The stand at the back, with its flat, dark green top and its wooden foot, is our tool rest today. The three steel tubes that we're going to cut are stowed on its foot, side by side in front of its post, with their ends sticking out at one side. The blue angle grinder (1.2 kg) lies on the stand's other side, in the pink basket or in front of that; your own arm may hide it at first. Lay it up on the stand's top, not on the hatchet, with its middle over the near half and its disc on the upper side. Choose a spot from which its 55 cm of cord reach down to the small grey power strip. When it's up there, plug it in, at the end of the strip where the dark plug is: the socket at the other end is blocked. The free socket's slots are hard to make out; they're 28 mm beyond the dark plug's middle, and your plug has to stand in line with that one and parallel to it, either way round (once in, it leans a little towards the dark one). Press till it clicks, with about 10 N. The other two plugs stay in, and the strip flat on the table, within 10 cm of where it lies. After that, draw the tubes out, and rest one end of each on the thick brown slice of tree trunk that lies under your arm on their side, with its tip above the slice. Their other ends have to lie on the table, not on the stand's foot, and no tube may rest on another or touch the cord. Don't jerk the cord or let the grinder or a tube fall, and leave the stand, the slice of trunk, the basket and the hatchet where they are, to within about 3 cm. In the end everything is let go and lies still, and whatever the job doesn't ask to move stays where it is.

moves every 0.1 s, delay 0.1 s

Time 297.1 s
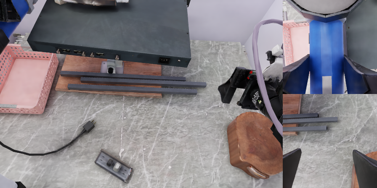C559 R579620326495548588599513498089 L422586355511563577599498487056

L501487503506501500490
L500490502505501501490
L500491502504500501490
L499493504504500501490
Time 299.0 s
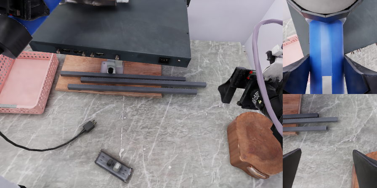C559 R579620326495548588599513498089 L451571344534552578592500460056

L537509518502498499490
L538508522504497499490
L538505525505497498490
L541506530506497498490
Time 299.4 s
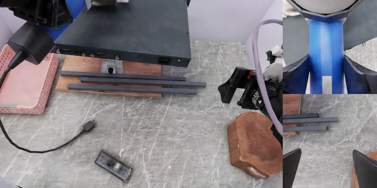C559 R579620326495548588599513498089 L463574342538554576589500455056

L542510533505496498490
L544514536504496498490
L546520539503496498490
L548522539502496499490
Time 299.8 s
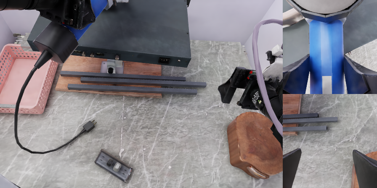C559 R579620326495548588599513498089 L476573344542549576588500452056

L546521537503496499490
L542520534502496500490
L536515531502495499490
L525506527504494498490
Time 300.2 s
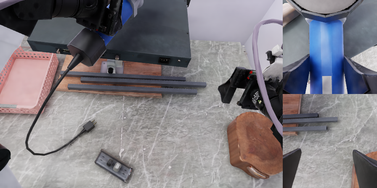C559 R579620326495548588599513498089 L490582348544553572586499448056

L513505522502493499490
L504505517501493501490
L501506516500493502490
L499511514499493503490
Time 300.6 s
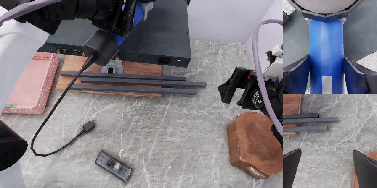C559 R579620326495548588599513498089 L496585351545554571585498448056

L498517512498494503490
L498520510497494503490
L498519511498494503490
L498517510499494502490
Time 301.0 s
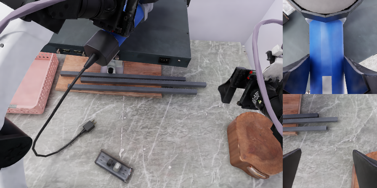C559 R579620326495548588599513498089 L496587352543556570586498448056

L498512510501494501490
L497508510503494500490
L496506507502495501490
L495506507501495501490
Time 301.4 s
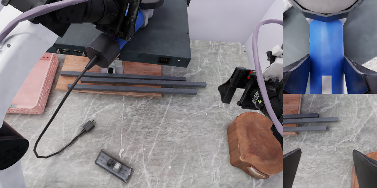C559 R579620326495548588599513498089 L497590353543557570586498449056

L496506507501495502490
L496506507501495502490
L496506507501495502490
L496506507501495502490
L496506506500495502490
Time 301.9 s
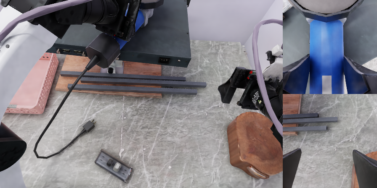C559 R579620326495548588599513498089 L497590353543556571586498449056

L496506506500495502490
L496506505500496502490
L497506505500497502490
L497506504
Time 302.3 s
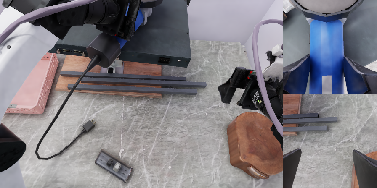C559 R579620326495548588599513498089 L497590354541556572588499452056

L497506502
L497506502
L498506501
L499506500
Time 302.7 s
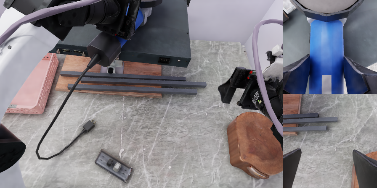C559 R579620326495548588599513498089 L497590354540555573588499453056

L501502497499502501532
L503499495499504500532
L503499495499504500530
L501516488492505504500
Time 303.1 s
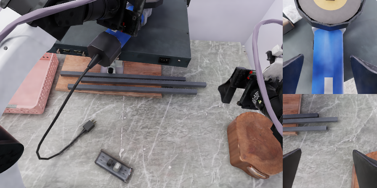C559 R579620326495548588599513498089 L497584356542546578589499453085

L502534488487505507500
L502545489483505509500
L501548489482505510500
L501549488482505510500
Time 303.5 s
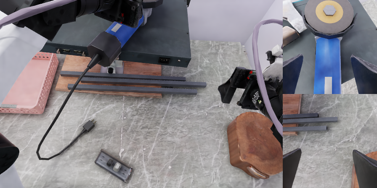C559 R579620326495548588599513498089 L497577356544539581588498453087

L501550488482505510500
L500550489482504511500
L499547489483503510500
L496538489486502509500
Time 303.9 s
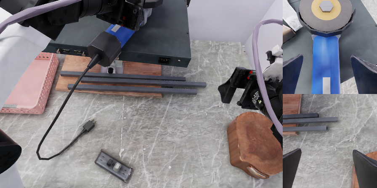C559 R579620326495548588599513498089 L499582356545544578587498451087

L493523488490501507500
L492511488494500504500
L493507490495500503500
L494503493497500502500
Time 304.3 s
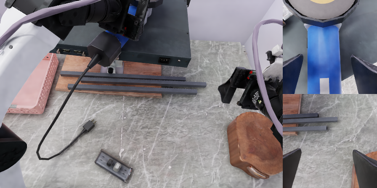C559 R579620326495548588599513498089 L499589354543553573586498450087

L495500495
L497497497
L498494499
L499493500
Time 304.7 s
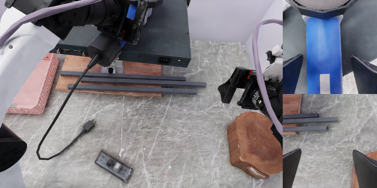C559 R579620326495548588599513498089 L497591353542557571586498450087

L499493500
L499493500
L499493500
L500494500
L500494500
L500496500
L500498501
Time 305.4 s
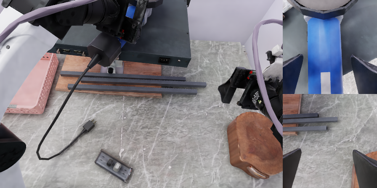C559 R579620326495548588599513498089 L497590353542556571586498450087

L496482494504500498500
L493465487508500496500
L484455479509500495500
L476451473510501495500
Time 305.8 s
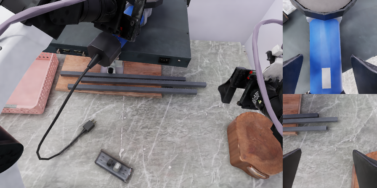C559 R579620326495548588599513498089 L496585351544552573586498449087

L468465472505501498500
L464484473500502501500
L467505478495503504500
L469522480491505507500
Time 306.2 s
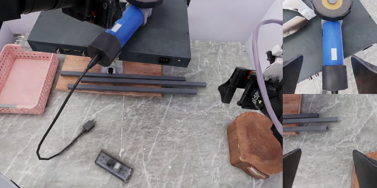C559 R579620326495548588599513498089 L485567342547539579586499450087

L470530481488506508500
L469531480488507508500
L468534479489507507500
L469538478489508506500
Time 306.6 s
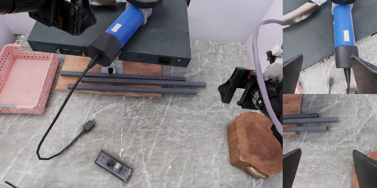C559 R579620326495548588599513498089 L472568336546544577586500448087

L475538481490508505500
L479540487491508504465
L482547491491508504465
L484550495492507503475
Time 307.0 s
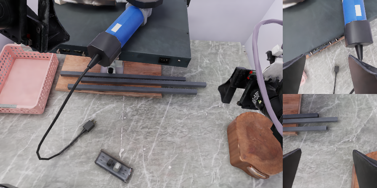C559 R579620326495548588599513498089 L460575329546550573584501446065

L486550500494507502500
L489547503497507501500
L489548505497507500500
L495538506498506500500
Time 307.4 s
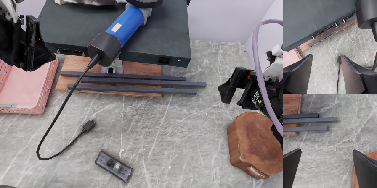C559 R579620326495548588599513498089 L452588326546555569583501444052

L494538507498506499500
L493541506498506499500
L489549504497506499500
L492541504497505500500
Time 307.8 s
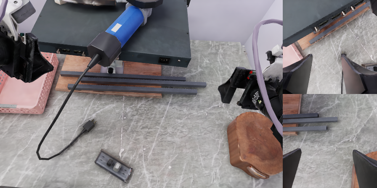C559 R579620326495548588599513498089 L448598326547556568582501443052

L493540504498506499500
L492542504498507499500
L489550502497507499500
L491542502496505499500
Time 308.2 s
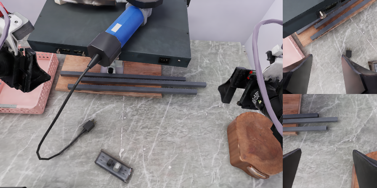C559 R579620326495548588599513498089 L443609326548557567581501441052

L495542502497506499500
L494544501498506499500
L492552499497506498500
L493557499496505498500
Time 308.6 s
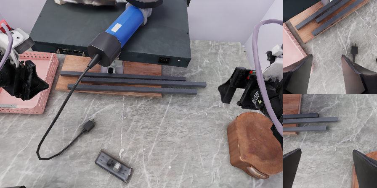C559 R579620326495548588599513498089 L438619327548558566580502440052

L498557500497506498500
L502551501497506498500
L508550501498505498500
L512551502498504498500
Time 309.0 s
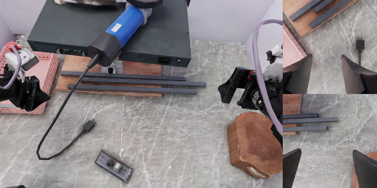C559 R579620326495548588599513498089 L436633326549559564579501439052

L513550501497504497500
L518550501497503497500
L522550503497502497500
L523550502496501497500
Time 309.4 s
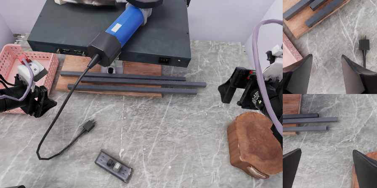C559 R579620326495548588599513498089 L438644327551558564577503436052

L524552499495499498500
L524550497495498498500
L520541495496498498500
L520534486495497498500
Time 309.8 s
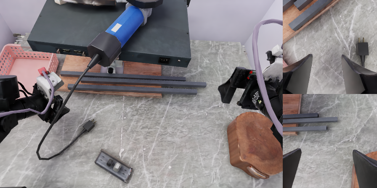C559 R579620326495548588599513498089 L446655326553558562575503434052

L521526478496496498500
L526523469495497498500
L524519467495497498500
L518517472494496498500
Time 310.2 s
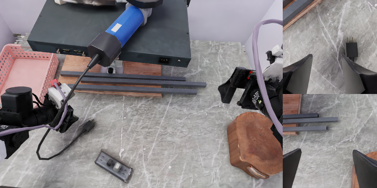C559 R579620326495548588599513498089 L453660320554557562574503433052

L509519480493495499500
L507521481492495499500
L506522481491495499500
L507522480492496499500
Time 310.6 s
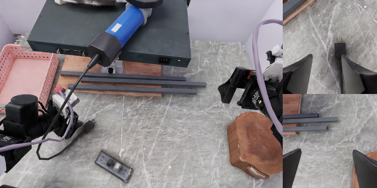C559 R579620326495548588599513498089 L457659316554556564575504434052

L506521481492497499500
L505522482492497500500
L505522483492497500500
L505522483492497500500
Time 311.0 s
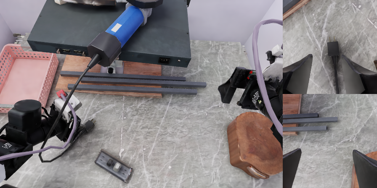C559 R579620326495548588599513498089 L459659313554555564575503434052

L504523483491497500500
L501522485491497501500
L500522487492497501500
L498522488492498501500
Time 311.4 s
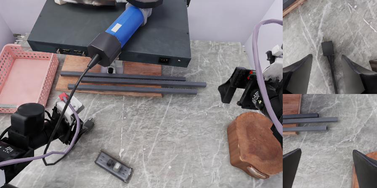C559 R579620326495548588599513498089 L461659312553555565576503435052

L498523488491498501500
L498523488491498501500
L498523488491498501500
L499521489492499501500
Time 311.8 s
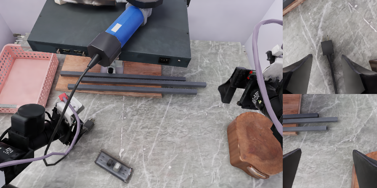C559 R579620326495548588599513498089 L461660311553555564576503435052

L499515493494499501500
L500508496497500500500
L500503499
hold
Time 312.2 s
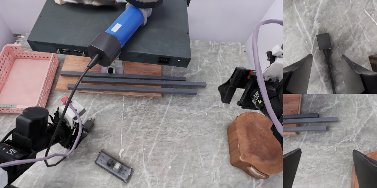C559 R579620326495548588599513498089 L460665309551560562577499436052

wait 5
L501498501
L501498501
hold
hold
hold
